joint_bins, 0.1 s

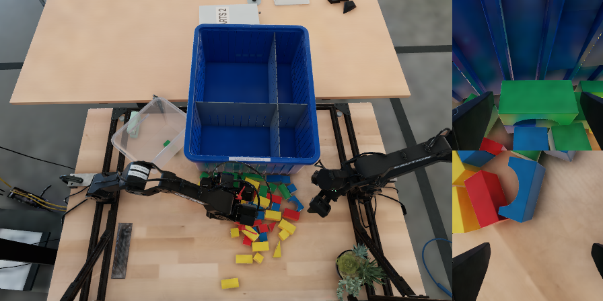R joints 10 44 18 -39 -7 54, -52 -288 51, -20 38 -90, 70 -59 -40, 80. L joints -12 135 96 -54 -56 -93, 47 12 51, 81 -15 -56, -18 -98 0, 70. Camera -304 22 1037, 42 0 -91, -2 -100 -1

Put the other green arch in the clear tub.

128 128 128 128 128 128 255 129 128 128 130 128 130 225
